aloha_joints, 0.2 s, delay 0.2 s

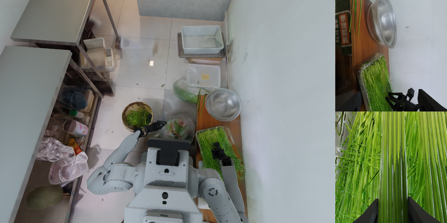R joints 57 -31 -21 123 -16 -35 23, 237 -393 103, 50 21 -84, 37 -93 -2, 29. L joints -19 38 -17 -129 106 31 -15, 382 46 289, 47 -84 -28, -6 -34 94, 59. Camera 57 7 1490, 34 1 -94, 8 -100 1
[-0.330, 0.660, -0.291, -2.249, 1.856, 0.536, -0.270, 0.66, 1.002, -0.547, -0.363, 2.153, -0.286, -0.617, 0.407, 0.33]

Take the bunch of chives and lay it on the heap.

[-0.330, 0.660, -0.291, -2.249, 1.856, 0.536, -0.270, 0.66, 0.971, -0.496, -0.359, 2.126, -0.211, -0.602, 0.450, 0.26]
